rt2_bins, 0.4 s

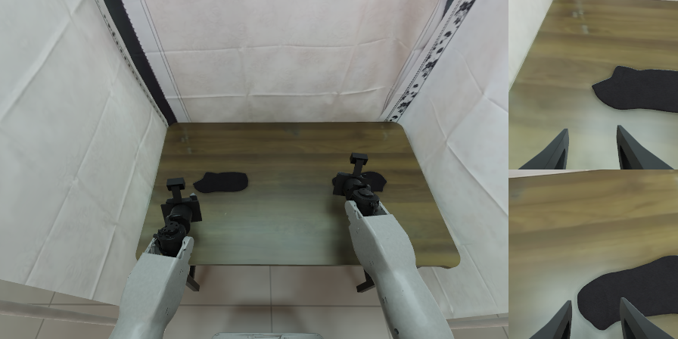R 614 -246 89, 80 -12 -58, -15 -99 0, 39. L 524 270 103, 83 11 -55, 13 -99 0, 39. Base. Head 0 56. Camera 160 58 797, 56 0 -83, 1 -100 0

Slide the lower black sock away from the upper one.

0 100 117 136 125 122 154 141 128 128 128 128 128 128 142 128 128 128 128 128
